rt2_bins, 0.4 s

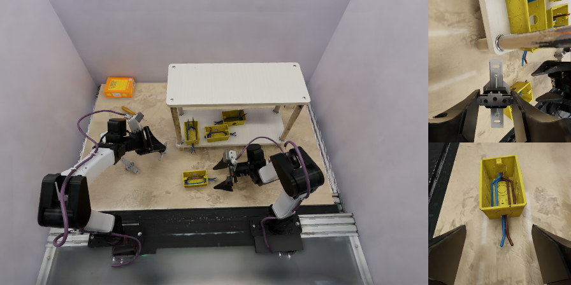R 204 -85 49, 0 98 -22, 100 -2 -9, 85. L 322 144 121, 47 -67 -57, -17 -70 69, 39. Camera -166 -26 983, 50 -6 -87, -7 -100 3

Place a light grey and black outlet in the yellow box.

0 126 126 166 127 138 99 0 105 100 146 78 149 129 255
